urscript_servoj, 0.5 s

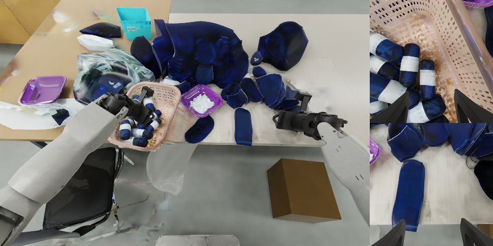R joints 4 -40 7 112 -75 -48 -36, 562 -326 192, 65 9 -75, -6 -98 -17, 61. L joints 23 46 -37 -95 34 54 18, 623 223 152, 42 -34 -84, -63 -77 0, 51. Torso joints -224. Base. Head 0 57. Camera 158 60 799, 54 0 -84, -1 -100 -1
servoj([0.0690, -0.6966, 0.1199, 1.9463, -1.3139, -0.8464, -0.6355]) # right
rq_move(82) # right
servoj([0.4083, 0.8023, -0.6534, -1.6522, 0.5903, 0.9387, 0.3229]) # left
rq_move(111) # left
set_torso([-0.224])
set_base([0.000, 0.000, 0.0000])
set_head([0.0000, 0.9995])

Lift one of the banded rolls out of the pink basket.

rq_move(84) # right
servoj([0.4278, 0.7815, -0.6864, -1.5990, 0.5690, 0.9387, 0.3338]) # left
rq_move(113) # left
set_base([0.003, 0.000, 0.0000])
